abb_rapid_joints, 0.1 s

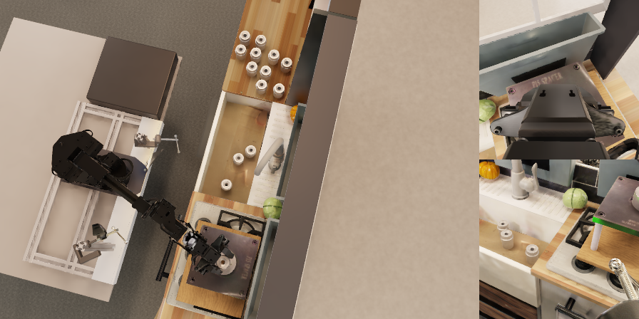R joints -23 -1 17 1 32 0, 363 -150 200, 63 -26 -73, -40 -92 -1, 34. Camera 399 -114 1241, -5 20 -98, 97 24 0
MoveAbsJ [-23.4,-0.5,16.5,1.1,32.2,-0.4], vmax, fine, tool0;
g_MoveTo 33.7;

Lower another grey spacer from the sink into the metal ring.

MoveAbsJ [-23.4,1.0,20.2,1.1,29.4,0.1], vmax, fine, tool0;
g_MoveTo 0.0;
